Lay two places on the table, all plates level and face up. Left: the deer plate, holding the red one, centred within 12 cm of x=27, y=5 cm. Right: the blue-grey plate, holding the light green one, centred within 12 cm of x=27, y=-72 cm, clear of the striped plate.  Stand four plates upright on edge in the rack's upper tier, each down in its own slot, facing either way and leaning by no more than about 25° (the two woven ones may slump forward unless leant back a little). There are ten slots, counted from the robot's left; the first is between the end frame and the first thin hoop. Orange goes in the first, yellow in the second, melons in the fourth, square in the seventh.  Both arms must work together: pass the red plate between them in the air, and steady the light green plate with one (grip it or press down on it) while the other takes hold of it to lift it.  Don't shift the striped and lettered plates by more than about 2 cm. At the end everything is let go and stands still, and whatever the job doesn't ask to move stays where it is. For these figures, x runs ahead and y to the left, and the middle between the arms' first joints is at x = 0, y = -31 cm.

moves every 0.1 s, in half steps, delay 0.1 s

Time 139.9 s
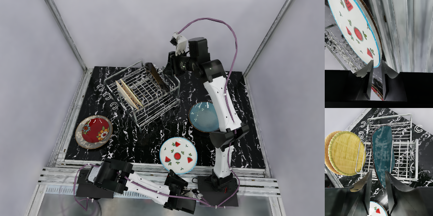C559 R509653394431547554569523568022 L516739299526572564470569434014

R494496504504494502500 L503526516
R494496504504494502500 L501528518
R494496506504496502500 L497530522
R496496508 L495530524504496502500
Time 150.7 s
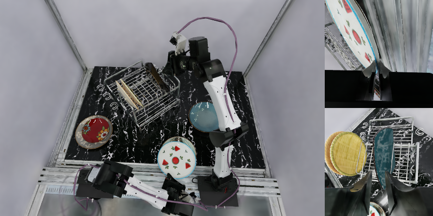C559 R509652394429546553567523571022 L513740295525572565469569435004

L498508504
L498508502
L498506500
L498504498
L498504498
L498504498
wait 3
R521514483503500488500 L500488498502500498497
R542528464505498476500 L500472500506500496497
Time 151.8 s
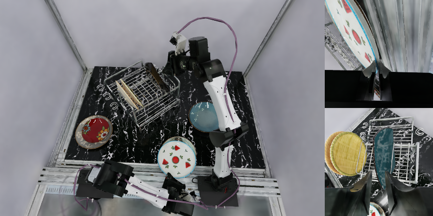C559 R509652394429546553567523571022 L513741296525572565469569435004

R556538451506498468500 L500462500508500494497
R567526441514498465500 L496450496510500492497
R571516437520496463500 L492436496512500489497
R569516441520496465500 L490426498511498487497
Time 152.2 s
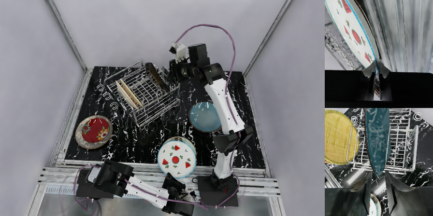C559 R515662389436558551569514571022 L513741296524572565469569435004

R566528451522496463500 L482420497511496485497
R560546457518496461500 L476416493509496482497
R556554463518496461500 L476412491507496480497
R553554469520496463495 L470412491505496478497
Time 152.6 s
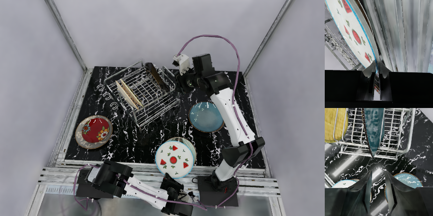C559 R525668380446566552569499572022 L510740295522573565468568434004

R547554472522494463495 L468414496505494476497
R541552470522494465500 L466416498507494476497
R539550474522494463500 L462418498505494476497
R541554476522494463500 L458420498505494476497
